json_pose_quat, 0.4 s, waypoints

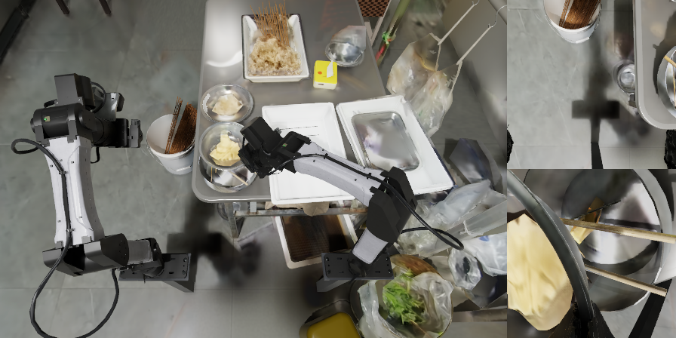R 279 31 162, 35 43 -83, -56 -61 -55, 6. L 272 348 307, 47 -2 -88, -1 -100 2, 94. Camera -164 10 952, 47 0 -88, 0 -100 0
{"right": {"position": [0.279, 0.031, 0.162], "rotation": [0.275, -0.893, 0.344, -0.092], "gripper": 0.006}, "left": {"position": [0.272, 0.348, 0.307], "rotation": [0.010, 0.970, -0.002, 0.245], "gripper": 0.094}}

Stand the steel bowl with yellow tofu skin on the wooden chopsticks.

{"right": {"position": [0.278, 0.033, 0.139], "rotation": [0.249, -0.901, 0.347, -0.082], "gripper": 0.000}}
